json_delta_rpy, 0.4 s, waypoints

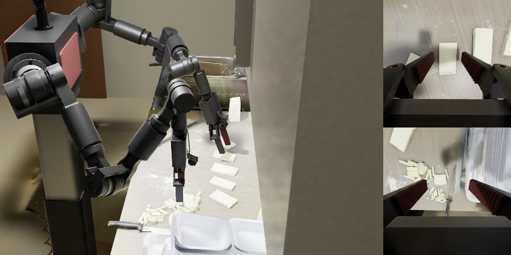R 441 -431 143, 1 2 -100, 1 -100 -2, 86. L 586 18 46, 33 -11 -94, -33 -94 0, 60. Camera 537 -1775 1111, -4 88 -48, 100 5 0

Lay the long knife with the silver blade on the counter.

{"right": {"position": {"x": 0.0, "y": -0.2, "z": 0.0}, "rotation": {"roll": 0.1, "pitch": 0.0, "yaw": 0.0}}, "left": {"position": {"x": -65.3, "y": 29.1, "z": 11.8}, "rotation": {"roll": -5.5, "pitch": 9.7, "yaw": 23.2}, "grip": 0.72}}
